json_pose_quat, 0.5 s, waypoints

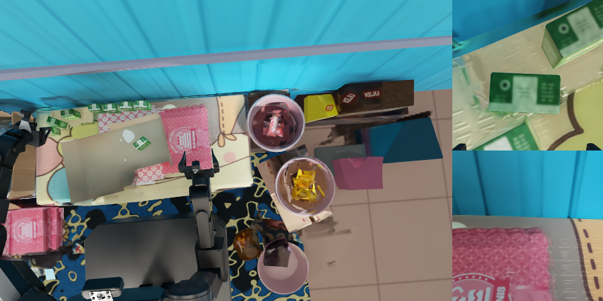R 447 -227 171, 94 1 -34, 2 -100 3, 99. L 600 383 125, 48 -18 -86, -37 -93 -1, 57. Camera 342 -328 1377, 9 0 -100, -8 -100 -1
{"right": {"position": [0.447, -0.227, 0.171], "rotation": [0.006, 0.818, 0.014, 0.575], "gripper": 0.099}, "left": {"position": [0.600, 0.383, 0.125], "rotation": [0.047, 0.947, -0.180, 0.262], "gripper": 0.057}}

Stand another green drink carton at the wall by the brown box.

{"left": {"position": [0.606, 0.385, 0.109], "rotation": [0.045, 0.948, -0.177, 0.260]}}
